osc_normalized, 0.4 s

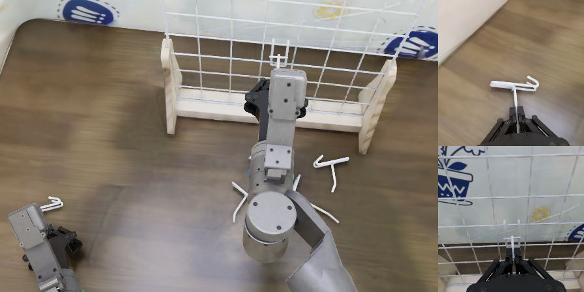R 580 -7 215, 98 -1 -18, -1 -100 1, 3. L 364 347 16, 70 44 -56, 53 -85 0, 3. Camera 131 36 905, 42 4 -90, 10 -100 0

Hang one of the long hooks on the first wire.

[-0.044, 0.005, 0.004, -0.003, 0.001, -0.004, 0.39, 0.038, -0.055, 0.349, -0.092, -0.018, -0.019, 1.00]
